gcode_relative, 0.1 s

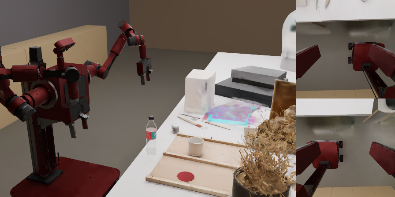R 411 -423 291, 9 0 -100, -1 -100 0, 92. L 414 423 295, 9 1 -100, 0 -100 -1, 91. Base. Head 1 47. Camera 1210 -1611 962, -34 88 -34, 93 36 0

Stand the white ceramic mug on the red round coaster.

T1 G91 G1 X0.0 Y0.0 Z0.0 A0.0 B0.0 C0.0 S91.5
T2 G91 G1 X0.0 Y0.0 Z0.0 A0.0 B0.0 C0.0 S91.6
M100 (base) 4.9 -0.9 0.0
